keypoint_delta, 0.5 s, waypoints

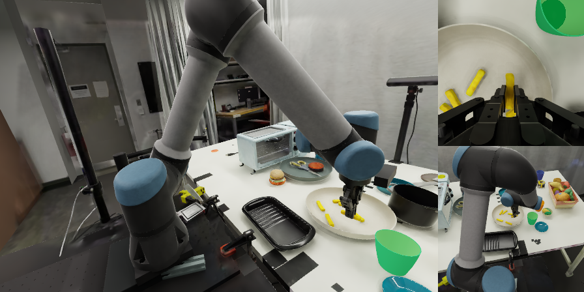R 354 410 460, 0 100 -1, -79 -1 -61, 10. Camera 478, -4 30 95, 99 14 0

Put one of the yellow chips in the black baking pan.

R333499490495500487503500513
